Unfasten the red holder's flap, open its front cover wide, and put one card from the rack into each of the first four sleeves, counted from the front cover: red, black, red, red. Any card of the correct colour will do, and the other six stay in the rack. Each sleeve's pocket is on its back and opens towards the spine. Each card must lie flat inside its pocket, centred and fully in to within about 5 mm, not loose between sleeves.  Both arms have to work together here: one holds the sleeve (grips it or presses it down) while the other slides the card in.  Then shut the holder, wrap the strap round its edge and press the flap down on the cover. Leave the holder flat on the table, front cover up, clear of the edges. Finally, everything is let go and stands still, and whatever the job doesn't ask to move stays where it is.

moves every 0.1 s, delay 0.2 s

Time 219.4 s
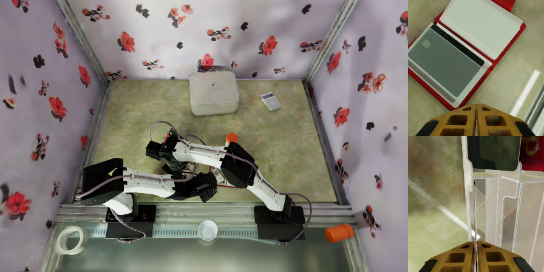C559 R470731340503599511568490573000 L508729323552578534553501415000

R494497495
R496497497
R498498499
R499498501
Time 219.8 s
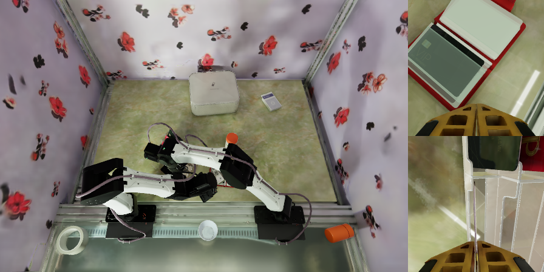C559 R468731339502599511567490573000 L508729323552578534553501415000

R499498501
R499498501
R499498501
R500498501
R500498502
R500499502
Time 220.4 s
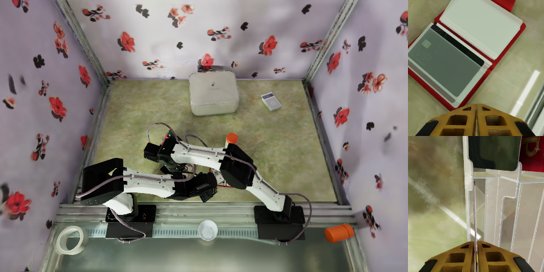C559 R468731338502599511567491573000 L508729323552578534553501415000

R500499501
R500499501
R499489504501502502500
R498479506501504504500
R499462505503503508500
R501448502504502511500
R500437497505500513500
R498431491506498515500
R519439495502504515500
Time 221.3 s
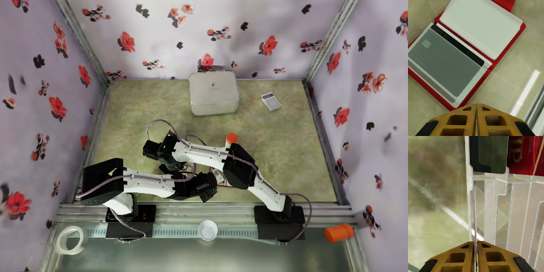C559 R466721338494599512569495572000 L508729323552578534553501415000

R539449501497510515500
R548460505494513514500
R542464513495515515500
R533469515496514516500
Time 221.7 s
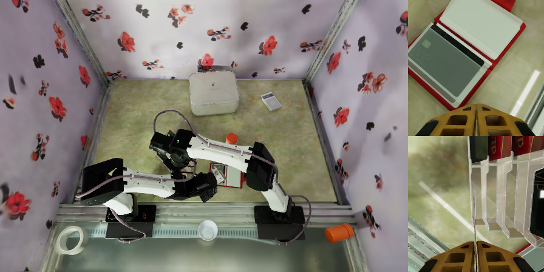C559 R474707336485598511571503570000 L508729323552578534553501415000

R518480508497509512500
R520486507497508512500
R525488510497509513500
R536489512496511514500
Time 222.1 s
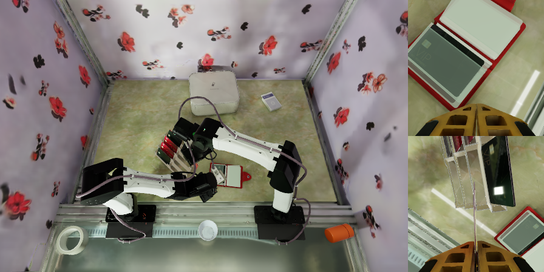C559 R486699340477597509580514559000 L508729323552578534553501415000

R538487515497512516500
R535490513498511517500
R534495510497510517500
R533499506497510517500
